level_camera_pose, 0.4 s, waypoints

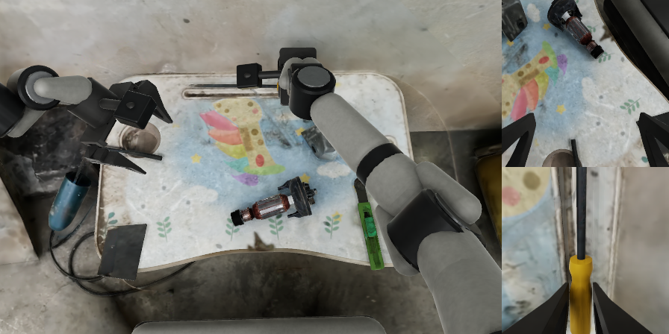R 95 860 496, -1 94 33, -2 -33 94, 20. L -142 720 310, 64 73 -24, -40 4 -92, 89. Camera 894, 2 94 35, 100 -2 0
R524715374499594533498467594020 L465680328564573476460504408089

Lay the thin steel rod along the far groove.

R523717374498594533497467594000
